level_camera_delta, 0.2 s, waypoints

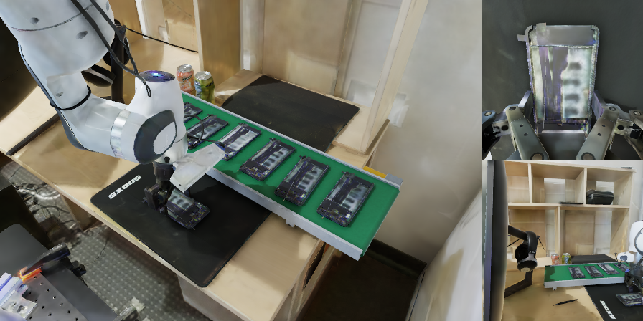R -169 630 541, -2 100 -3, 59 4 81, 76. Camera 646, -1 67 74, 100 1 0

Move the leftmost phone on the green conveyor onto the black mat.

R508505513504502497460
